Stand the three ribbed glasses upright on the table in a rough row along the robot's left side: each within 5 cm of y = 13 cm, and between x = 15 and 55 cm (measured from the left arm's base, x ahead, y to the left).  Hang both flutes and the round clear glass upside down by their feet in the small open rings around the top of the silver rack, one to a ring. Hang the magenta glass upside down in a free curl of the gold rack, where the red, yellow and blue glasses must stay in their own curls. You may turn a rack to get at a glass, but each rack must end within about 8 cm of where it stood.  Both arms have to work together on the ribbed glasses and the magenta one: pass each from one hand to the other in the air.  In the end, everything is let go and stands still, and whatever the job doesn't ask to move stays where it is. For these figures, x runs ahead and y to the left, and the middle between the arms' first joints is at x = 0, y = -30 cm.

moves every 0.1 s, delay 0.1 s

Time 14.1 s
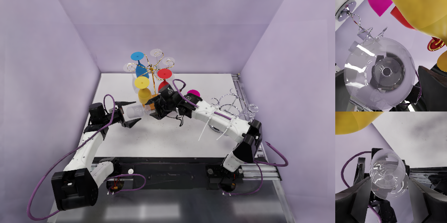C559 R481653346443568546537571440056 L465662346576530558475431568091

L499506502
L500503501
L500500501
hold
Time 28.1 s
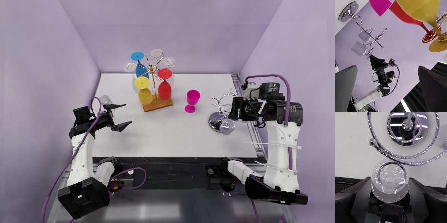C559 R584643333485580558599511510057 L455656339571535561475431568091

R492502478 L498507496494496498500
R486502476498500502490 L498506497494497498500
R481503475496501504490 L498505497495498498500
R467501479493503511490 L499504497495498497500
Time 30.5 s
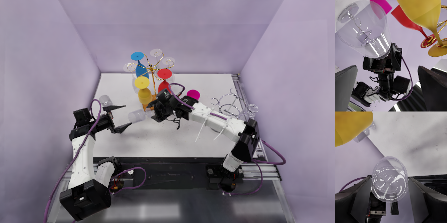C559 R482660346451572549539568438057 L454658337569537562471436571091

R493483504503502505490
R494484504504502504490
R495487503503502504490
R495488503503501503490
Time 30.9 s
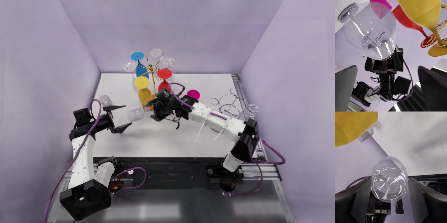C559 R481658347450571550535570438057 L454657337569537562471436571091

R496490501503500503490
R497494500
R499498500
hold
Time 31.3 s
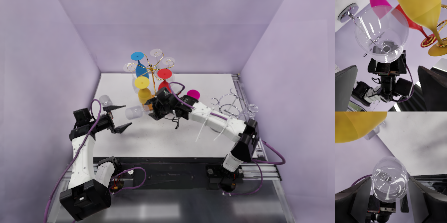C559 R479655348448568552533572439057 L454657337570537562471436571091

hold
R502501499
R502501499
R502501499
R502501499
R502501499
R502501499
R502501499
R502501499 L503509506
R502501499 L505517512500501499500
R502501499 L512520519
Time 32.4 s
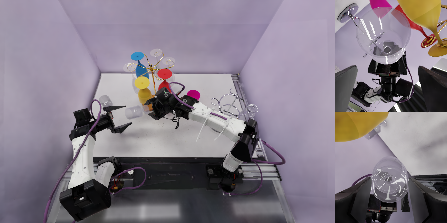C559 R479655348448568552533572439057 L454659338570536562470436571091

L517518524
L518512528502498501500
L516509529503496502500
L507502524504494503500
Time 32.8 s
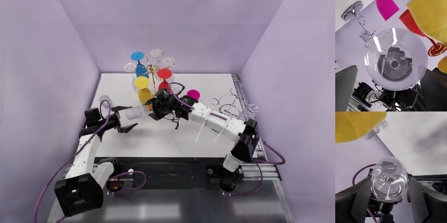C559 R480656348449568552534572439057 L461666342574536557472439574091

R501498500 L501499519504494503500
L497498513503494502500
L497499509502496502500
L498501507501497502500
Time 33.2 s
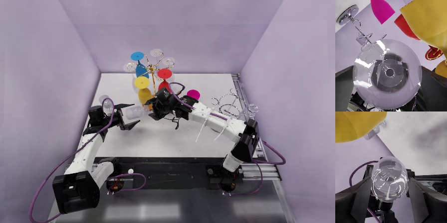C559 R480656348448568552533572439057 L462665345572535560470437572091

L499501506501497502500
L499501505501498502500
L499501503
hold
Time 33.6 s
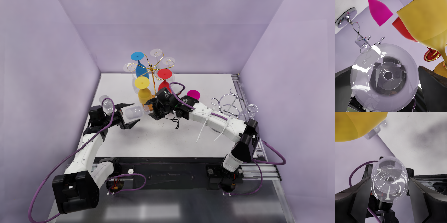C559 R480656348448568552533572439057 L462666347571535561470436571091

hold
hold
hold
L500499499500500500467
